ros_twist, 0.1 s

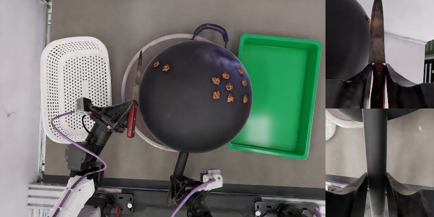R 118 45 94, 72 37 -59, -6 -81 -58, 30. L 341 177 199, 87 -49 -1, 13 22 97, 23. Camera 301 3 857, 4 12 -99, 2 -99 -12

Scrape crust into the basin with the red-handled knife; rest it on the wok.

right_twist: {linear: {x: 0.000, y: 0.000, z: 0.000}, angular: {x: 0.00, y: 0.00, z: 0.00}}
right_gripper: {position: 0.000}
left_twist: {linear: {x: -0.026, y: -0.263, z: 0.105}, angular: {x: 0.60, y: -0.40, z: -0.75}}
left_gripper: {position: 0.000}
